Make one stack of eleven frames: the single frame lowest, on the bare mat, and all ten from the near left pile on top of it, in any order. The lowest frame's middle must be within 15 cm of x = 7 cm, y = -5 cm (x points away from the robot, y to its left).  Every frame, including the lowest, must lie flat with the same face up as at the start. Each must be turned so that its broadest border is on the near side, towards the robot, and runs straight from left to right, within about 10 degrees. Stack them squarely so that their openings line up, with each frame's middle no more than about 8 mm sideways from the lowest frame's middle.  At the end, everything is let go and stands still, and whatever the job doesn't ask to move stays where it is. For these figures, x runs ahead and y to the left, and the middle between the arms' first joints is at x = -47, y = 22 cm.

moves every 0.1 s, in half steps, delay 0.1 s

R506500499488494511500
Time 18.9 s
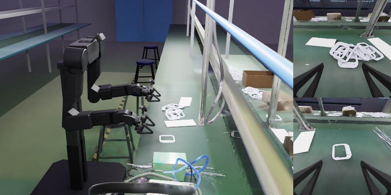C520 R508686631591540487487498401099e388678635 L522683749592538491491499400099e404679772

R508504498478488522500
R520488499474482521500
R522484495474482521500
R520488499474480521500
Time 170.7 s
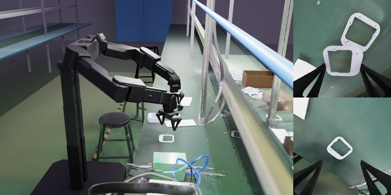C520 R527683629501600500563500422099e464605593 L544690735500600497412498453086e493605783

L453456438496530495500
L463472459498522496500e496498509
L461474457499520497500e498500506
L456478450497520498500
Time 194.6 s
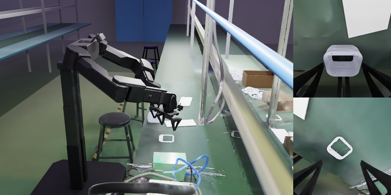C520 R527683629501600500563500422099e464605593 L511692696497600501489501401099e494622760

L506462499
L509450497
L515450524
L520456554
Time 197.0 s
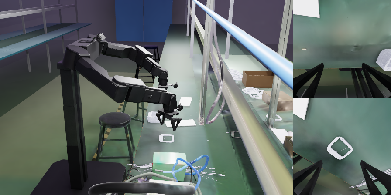C520 R527683629501600500563500422099e464605593 L526682748498600499488499401099e484606803

L505502525
L507502526
L505502525
L505500522
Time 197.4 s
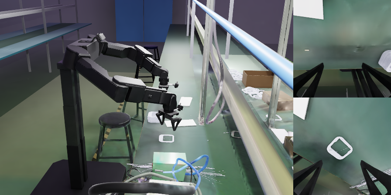C520 R527683629501600500563500422099e464605593 L528683750499600499488499401099e483605804

L503500517
L501500513
L501500510
L499500509
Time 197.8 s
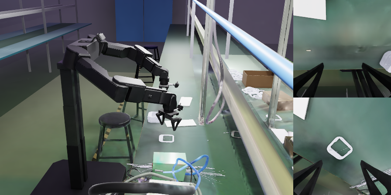C520 R527683629501600500563500422099e464605593 L528683752499600499488499401099e483605804

L499500509
L499500509
L502498508
L502498504
hold
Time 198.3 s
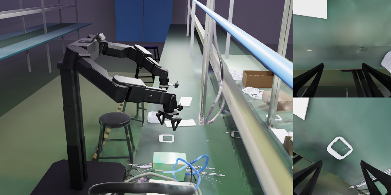C520 R527683629501600500563500422099e464605593 L528683753498600500489500401099e482605805

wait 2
R493490529500490500500
R487480556500482500500
R485478567501478498500
R487480578501474498500
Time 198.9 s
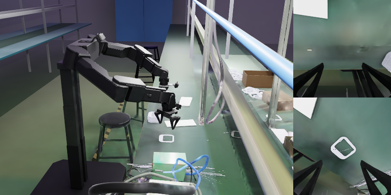C520 R525682634499600501567501426099e464605593 L528684753498600500489500401099e482605805

R489482579499474497500
R488486573499476497500e527478528
R485488574500474500500e530476531
R486488572497474501500
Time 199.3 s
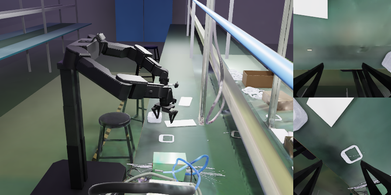C520 R523680647500600500578500437099e468604597 L528683753498600500489500401099e482605805

R486492572500478500500
R482496574500474500500
R482496574500474500500
R486496568499478497500e528482540
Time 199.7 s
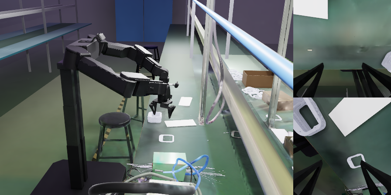C520 R520679661499600501586501450099e473602604 L528683753499600500489500401099e482605805

R486494572501476498500e530478546
R485494569498474499500
R485498569500478500500
R481504569500476500500
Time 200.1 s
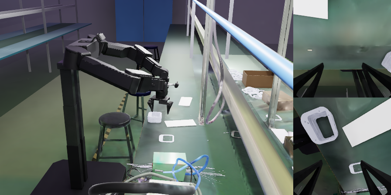C520 R517678674500600501593500463099e478601612 L528683753499600500489500401099e482605805

R483504570500474500500
R484504564498478499500e526488555
R487510563498480499500e525488557
R494508546497482498500
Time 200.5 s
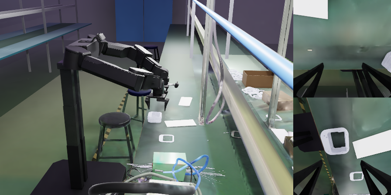C520 R513680687500600501598500479099e482601621 L528683753499600500489500401099e482605805

R497508541498486499500
R498510532498488499500
R500510522498492499500
R501516510
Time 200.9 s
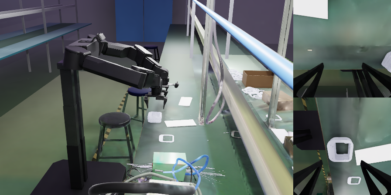C520 R512681696500600501599500489099e485600629 L528683753499600500489500401099e482605805

R504520501e505498515
R502524497e503500514
R501520496
R502510501
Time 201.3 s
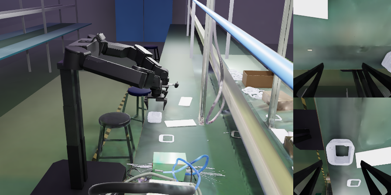C520 R512684696500600501600500490099e486601631 L528683753499600500489500401099e482605805

R502512501
R500518500
R498520499
R496518499
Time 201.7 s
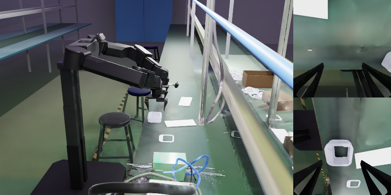C520 R513685696501600501599499490099e486601631 L528683753499600500489500401099e482605805

R497512501
R499508502
R499508502
R499508502
R497508501
